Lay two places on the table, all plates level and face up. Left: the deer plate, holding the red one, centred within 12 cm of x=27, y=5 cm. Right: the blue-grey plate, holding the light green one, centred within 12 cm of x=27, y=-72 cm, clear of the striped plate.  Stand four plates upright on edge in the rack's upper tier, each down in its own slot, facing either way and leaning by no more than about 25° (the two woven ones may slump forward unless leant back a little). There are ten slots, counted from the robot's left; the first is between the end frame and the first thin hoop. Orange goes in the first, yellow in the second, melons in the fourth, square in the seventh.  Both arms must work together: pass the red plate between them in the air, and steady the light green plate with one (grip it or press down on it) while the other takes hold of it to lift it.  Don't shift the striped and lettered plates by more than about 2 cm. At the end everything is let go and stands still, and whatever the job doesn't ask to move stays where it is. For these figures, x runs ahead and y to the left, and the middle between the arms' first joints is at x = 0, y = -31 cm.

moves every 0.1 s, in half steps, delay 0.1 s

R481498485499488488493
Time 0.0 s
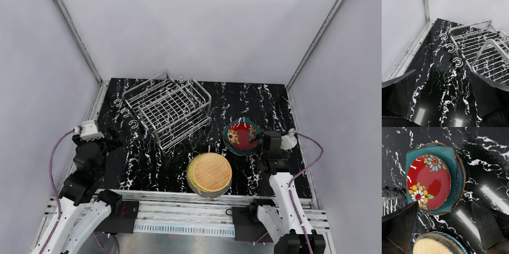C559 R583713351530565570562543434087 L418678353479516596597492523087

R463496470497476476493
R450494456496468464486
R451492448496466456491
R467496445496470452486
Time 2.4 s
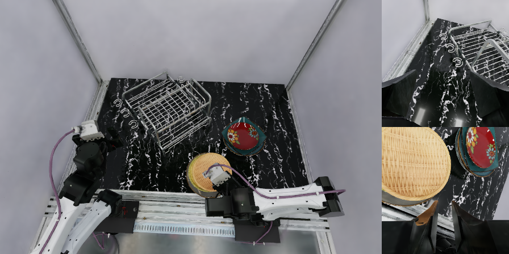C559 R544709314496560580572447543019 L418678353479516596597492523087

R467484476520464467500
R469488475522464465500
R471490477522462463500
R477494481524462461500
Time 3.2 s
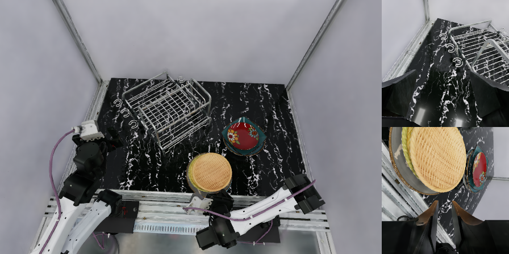C559 R534713303486556582530424557019 L418678353479516596597492523087

R516508497530468461500
R516504501528474465500
R514498505525478471500
R514494507523480475500
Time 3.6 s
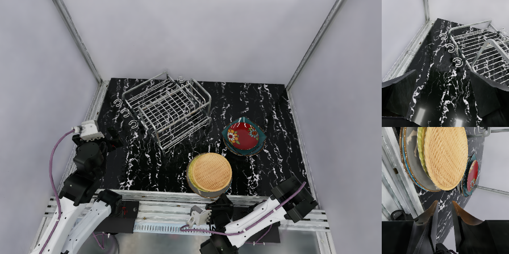C559 R535718300483552584509416554019 L418678353479516596597492523087

R514494507521482477500
R514494505521484477500
R514496505521484477500
R514494507519486479500
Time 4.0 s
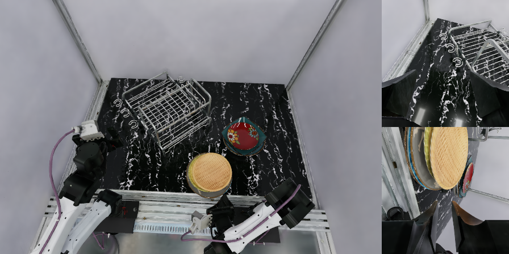C559 R536719299482549585498413550019 L418678353479516596597492523087

R512490509515490485500
R508486510512492489500
R506484510512494491500
R506484510512494491500
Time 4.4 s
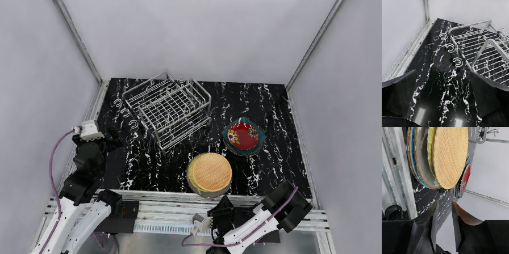C559 R537720299481548586493412547019 L418678353479516596597492523087

R506484510512494491500
R506486510510496492500
R504488508510496494500
R500490506508496498500
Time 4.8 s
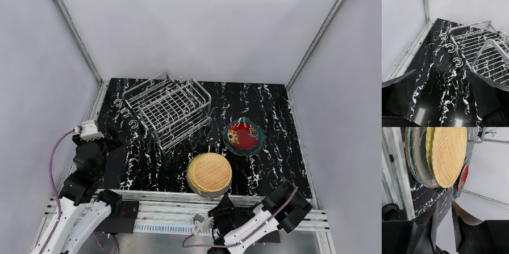C559 R538720299482547586490412546019 L418678353479516596597492523087

R498492504
R496496502
R496498500
hold
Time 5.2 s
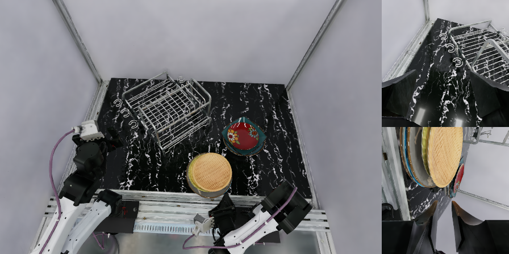C559 R538718300481544588487410542019 L418678353479516596597492523087

hold
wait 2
R494514508
R491526516
R485538525
